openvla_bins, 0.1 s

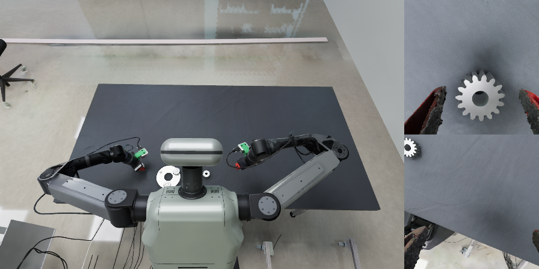R 216 150 1026, -4 39 92, 92 -33 19, 92. L -358 176 1226, 21 35 91, 63 67 -40, 64. Camera 1198, 0 -51 -86

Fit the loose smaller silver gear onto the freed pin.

128 128 128 128 128 128 255 128 126 124 128 128 128 180
